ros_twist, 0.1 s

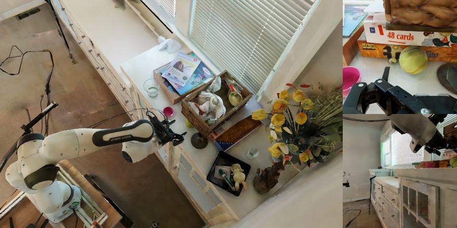R 659 -296 77, 92 -14 -38, -15 -99 1, 86. Camera 239 -595 1245, 34 29 -89, 66 -75 0

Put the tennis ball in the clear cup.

twist: {linear: {x: 0.101, y: -0.022, z: -0.048}, angular: {x: 0.00, y: 0.00, z: 0.00}}
gripper: {position: 0.080}
